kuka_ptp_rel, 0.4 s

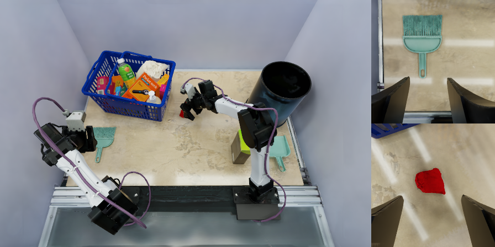R joints 27 119 80 -7 -24 -24, 428 -17 62, 35 66 -67, 88 -48 -1, 87. L joints 48 49 49 -55 31 37, 187 406 192, 71 1 -71, 1 -100 0, 55. Camera -163 9 978, 48 -1 -88, 0 -100 1

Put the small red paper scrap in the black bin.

R: PTP_REL {A1 0.16, A2 -0.06, A3 -0.16, A4 0.27, A5 0.21, A6 0.13}
R: GRIP(88.6)
L: GRIP(54.8)
